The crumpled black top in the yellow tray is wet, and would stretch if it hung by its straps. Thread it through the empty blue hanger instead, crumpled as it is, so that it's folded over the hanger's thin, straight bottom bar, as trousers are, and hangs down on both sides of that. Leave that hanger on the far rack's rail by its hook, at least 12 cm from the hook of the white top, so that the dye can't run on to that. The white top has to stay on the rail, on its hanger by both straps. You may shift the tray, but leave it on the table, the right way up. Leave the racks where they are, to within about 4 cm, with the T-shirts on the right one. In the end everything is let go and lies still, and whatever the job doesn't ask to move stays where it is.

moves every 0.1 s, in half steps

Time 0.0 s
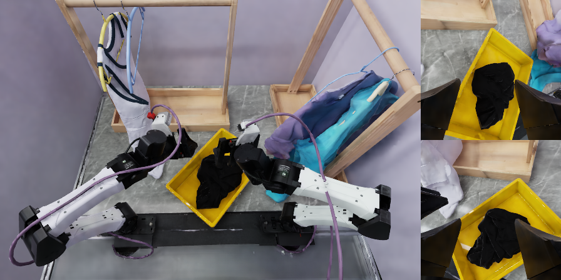C559 R518672347462537585592523531087 L483680355545544578586453478087

L512522516494510509495
L524544532489522518495
L537560545483532528491
L546552553486540528495
L553534553491546524491
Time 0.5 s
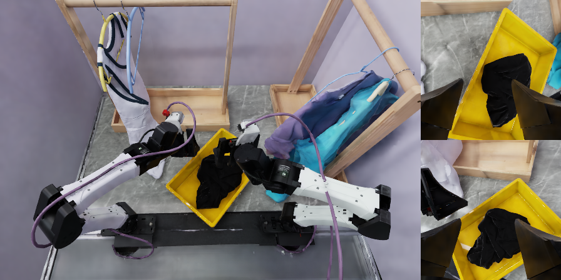C559 R518672347462537585592523531087 L486696361543562565590464475077

L553518553495548519494
L553522553494548522491
L549532551491548524495
L546540548488548527492
L542542548488546527494
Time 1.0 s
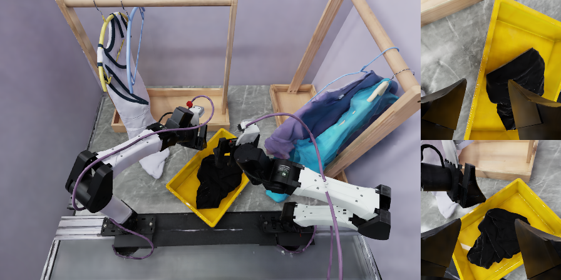C559 R518672347462537585592523531087 L495706371546576546586474456065

L538542544486546528491
L536544541486546528494
L534546535490538523495
L531548531492530516500
L519530515494522509500
